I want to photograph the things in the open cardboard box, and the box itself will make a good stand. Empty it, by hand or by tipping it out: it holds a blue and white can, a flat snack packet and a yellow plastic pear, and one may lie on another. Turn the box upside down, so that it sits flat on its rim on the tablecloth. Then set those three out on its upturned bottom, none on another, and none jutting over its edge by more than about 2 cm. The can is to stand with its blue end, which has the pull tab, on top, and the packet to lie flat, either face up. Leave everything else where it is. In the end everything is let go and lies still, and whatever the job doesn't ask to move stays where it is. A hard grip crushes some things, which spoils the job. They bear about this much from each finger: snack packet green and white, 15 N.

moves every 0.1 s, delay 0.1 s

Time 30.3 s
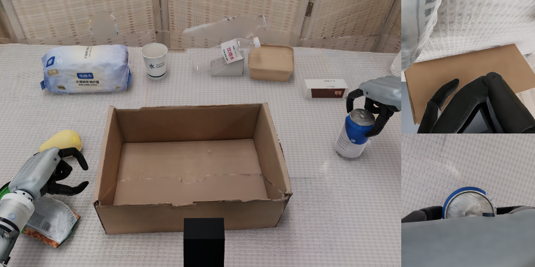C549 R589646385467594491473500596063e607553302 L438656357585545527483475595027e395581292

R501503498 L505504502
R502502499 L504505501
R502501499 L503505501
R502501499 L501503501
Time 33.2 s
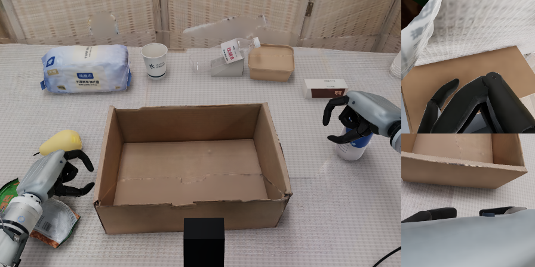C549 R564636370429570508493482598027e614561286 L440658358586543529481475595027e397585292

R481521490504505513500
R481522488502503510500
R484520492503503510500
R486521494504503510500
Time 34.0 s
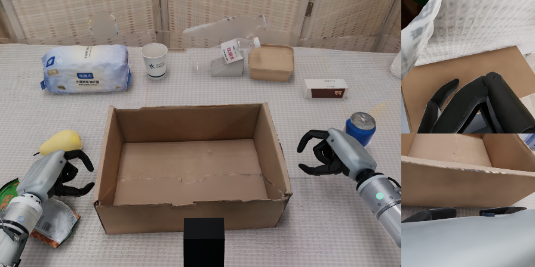C549 R553651364414548519508476597027e602586282 L440658358586543529481475595027e397585292

R490512495500501504500
R493510497
R494508497501500502500
R495505498
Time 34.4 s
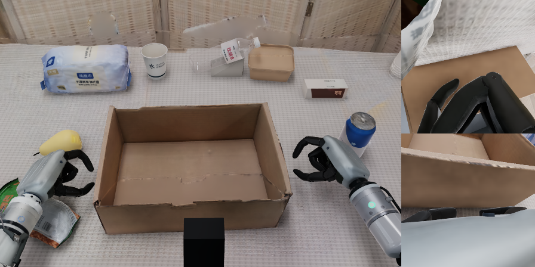C549 R551655363413544521511476596027e598591281 L440658358586543529481475595027e397585292

R494505499
R493505499501500501500
R493506499
R494505499
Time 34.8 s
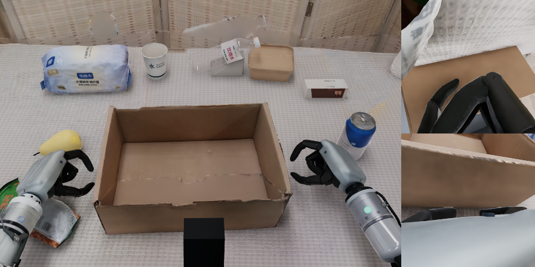C549 R549657363412543522511475596027e594594281 L440658358586543529481475595027e397585292

R496502500
R497500499
R497500499
R497500499
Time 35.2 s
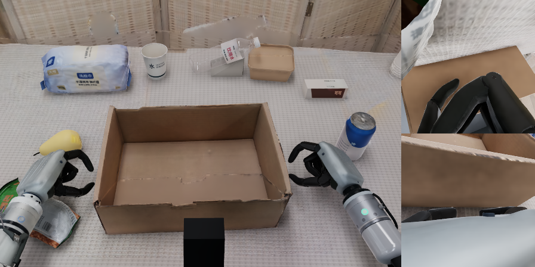C549 R549658362412543522511475596027e593595281 L440658358586543529481475595027e397585292

R497500499
R498500500
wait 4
R494503500 L507504500
R489506499 L511506500
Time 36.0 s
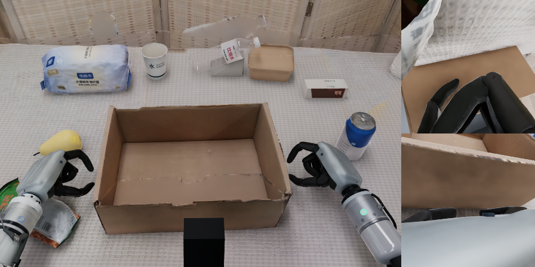C549 R548658362412543521511475596027e592595281 L441658358586543529481475595027e398585292

R488506499 L513506500
R494504500 L508504501
R495502501 L507502501
R494502501 L507502501
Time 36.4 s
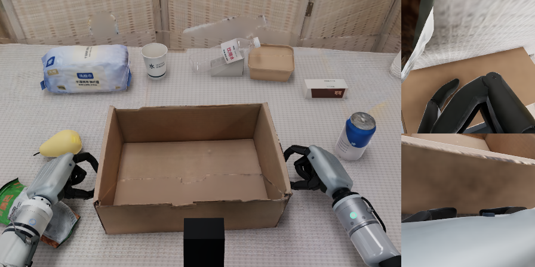C549 R544660362412543521511475596027e590597281 L445660358586543529480475595027e400588292

R493502501 L508501501
R495501501 L508501501
R496500501 L507500501
R496500501 L508500500
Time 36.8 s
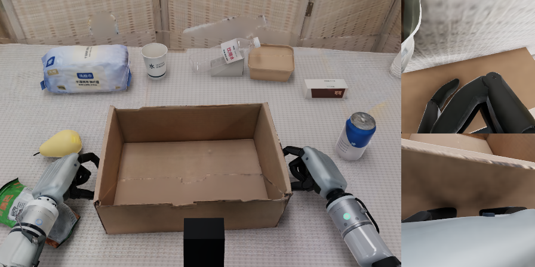C549 R541661362412543521510474596027e588598281 L447661358585543529480475595027e401589292

R496500500 L506500500
R496500500 L506499499
R496500499 L506499499
R496500499 L506499499
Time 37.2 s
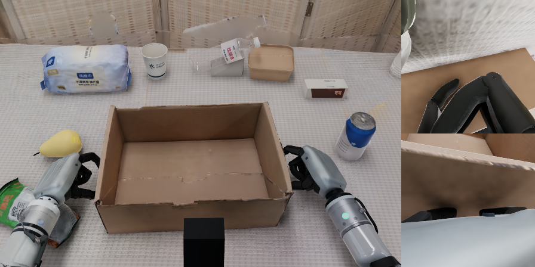C549 R541661362413543522511474596027e589598281 L447661358585543530480474594027e401588292

R496500499 L506499499
R496500499 L506499499
R496500499 L506499499
R496500499 L506499499
R499478493497500508500 L509477497497504492500
R501456487495500514500 L512455495495506486500
R503444486494500517500 L514443494495507484500
R502446486493500516500 L514444492494506484500
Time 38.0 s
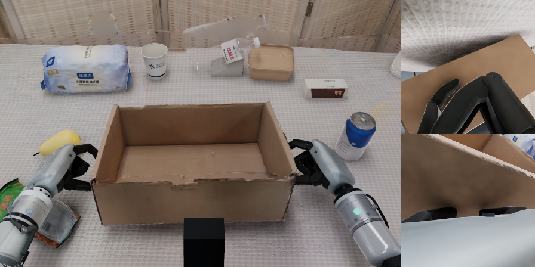C549 R542650359408533521515481597027e598591279 L448650358590534526479481596027e396579294

R500446486493500515500 L512443491493505484500
R498445487492499515500 L510442490493505485500
R496449489490499514500 L510446489491504487500
R495453490489499513500 L510450489490503488500
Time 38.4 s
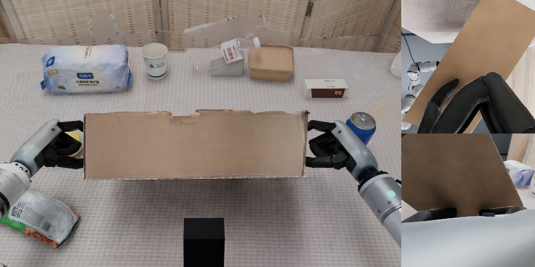C549 R544628354403515519519495598027e611575275 L450629355597515521480496598026e388560297

R491469493487499511500 L512466491487502490500
R488482496484499509500 L514480494485502492500
R486494497482498506500 L516491496482502494500
R484498497481497505500 L518495497482503496500
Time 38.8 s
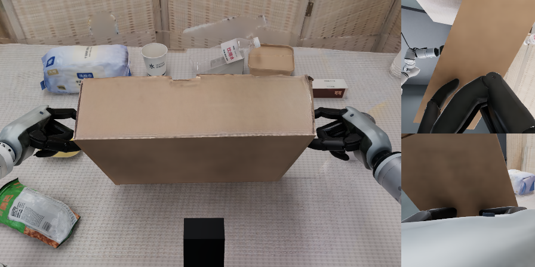C549 R544617353402507520521517596027e616560276 L450618353598507521478518596026e387541299

R485501495480497504500 L518497496481504497500
R484499494480496504500 L518497495481505497500
R484499494480496504500 L517497494482505498500
R483499493480496504500 L516498495482505499500
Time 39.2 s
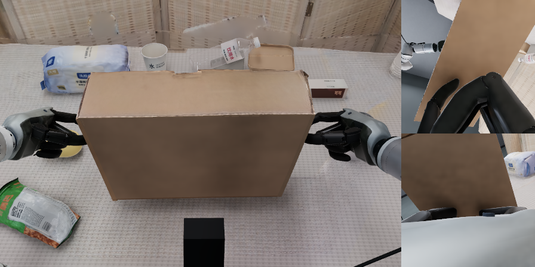C549 R545619354403510520523543587027e616545285 L450619354597509521477545587026e393525302

R482499492480496504500 L515499495481505499500
R481500490479495504500 L515499496481505499500
R481500490479495504500 L515499496482505499500
R481500490479495504500 L515498496482505498500
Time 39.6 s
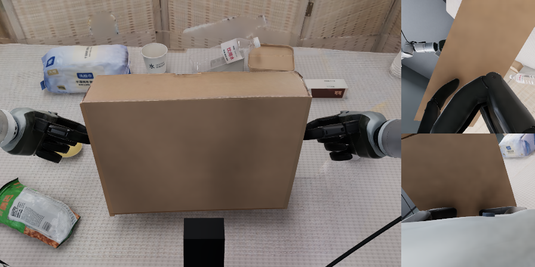C549 R545620355403515518523565572027e609528295 L451621353597514518478567570026e398516303

R481501492480495504500 L514500499483505499500
R481503494481494504500 L513502503484505499500
R483509505486493502500 L514507514489505499500
R485514514492492501500 L514512525495505499500
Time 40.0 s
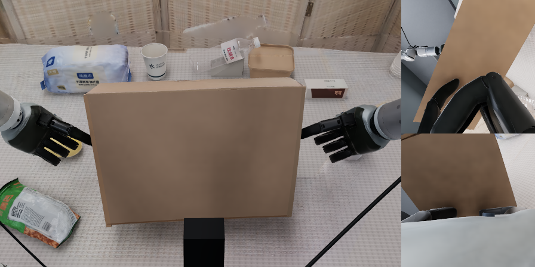C549 R545623357402518512522580555026e598518305 L450624354598519509479582553026e397519304

R486515520500491500500 L513513531503507500500
R488514523506491498500 L513511533509507501500
R487507515506493500500 L511506522508505501500
R487506517509492499500 L509508520510506502500
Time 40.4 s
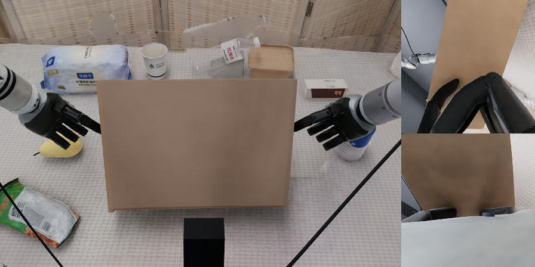C549 R545629367403523505522577560026e593524312 L451629366597522503480578559026e399528312

R488510523512491497500 L509511526514508503500
R489514526514491496500 L509515529516509505500
R490516526515491495500 L509517529516509506500
R491510513508494498500 L509510517509506503500
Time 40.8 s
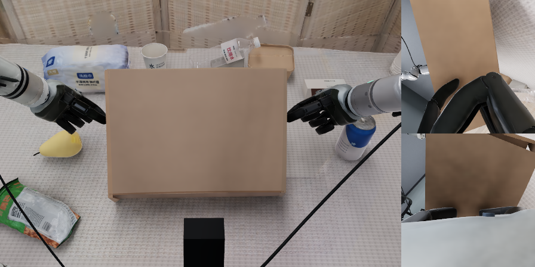C549 R544634378405530500520563575026e595534314 L450634377595530499481564575026e403532316

R491512512508495497500 L509512516510505503500
R492517518512493494500 L509516521514506505500
R492513512509495497500 L509511514510506504500
R493513506508496497500 L509511509509505504500
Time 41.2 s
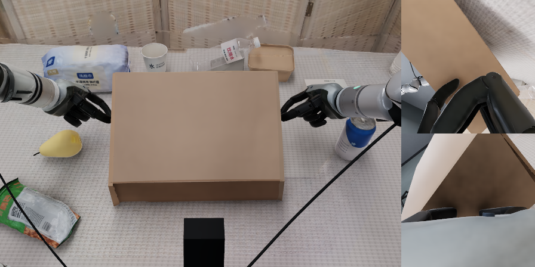C549 R544640385407538498518549585026e596546315 L450641384593538498481551584026e410535322

R492516505509495495500 L508514509511505504500
R493515504508496496500 L509514507510504503500
R493512500506497498500 L509511503508503502500
R494510498504498499500 L509508501506502501500
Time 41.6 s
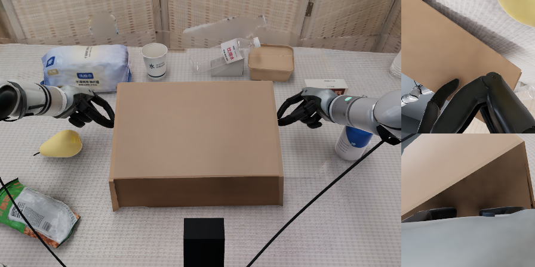C549 R544647388410545499517537591026e597555313 L450647387590544498482539591026e418539327

R494509496503498500500 L508508499504502500500
R494507497503498500500 L508506499504502500500
R493507497503498500500 L507505500504502500500
R493504498 L507502500
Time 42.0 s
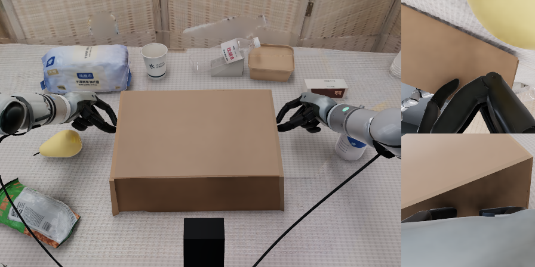C549 R544650387412547500517532593026e597561311 L450651387588547499483533593026e421543328

R493504497 L507502499502501499500
R493505496501499501500 L507503499503501500500
R494507494 L507505497
R493506494 L507504496
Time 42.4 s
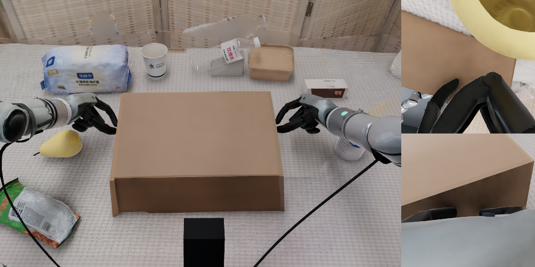C549 R544652388412547502517529594026e597564310 L450652387588547502482530594026e421545329

R493504494 L507503496
R493503494 L507502496
R493503494 L507502496
R493503494 L507502496
R493503494 L507502496
R493503494 L507502496
R493503494 L507502496
R501502494 L493497496500503500500
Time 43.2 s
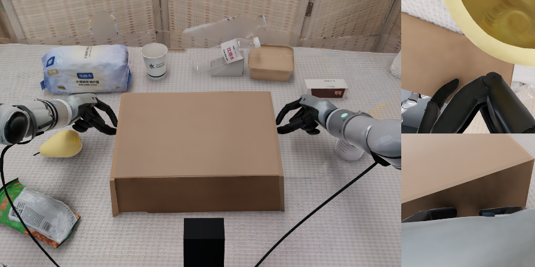C549 R544652388412547502517528594026e598565309 L450652387588547502482529594026e421545329

R510500494 L479492496501504501500
R511500496 L479492499
R515484502501501498500 L480490500502502504540
R514471501501500498500 L483486497503505506540
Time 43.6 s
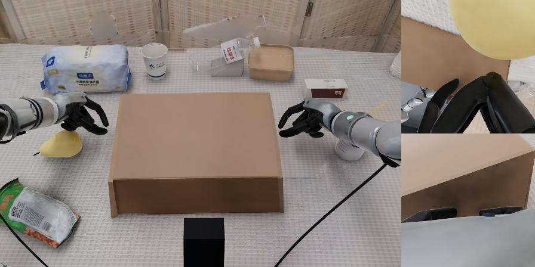C549 R546652385411546499515530594026e600564307 L444650386587549499486528595033e416543327

R515471503 L482487497503504506540
R518475501502499494540 L480487493504506508540
R520474499502497491540 L477486487505509511531
R517480502502499494540 L483489492504506508514
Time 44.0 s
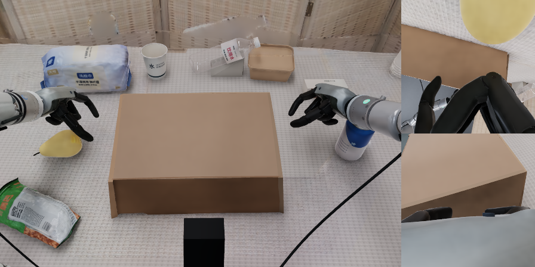C549 R552641385414551498514528595048e603553307 L437645383581558494491523597089e413538325

R521487501503498491540 L482493489504506507505
R525490497503495487531 L477495482505509510500
R523488502504497490514 L478497485504506508500
R523492500504497489505 L482498482504506508500
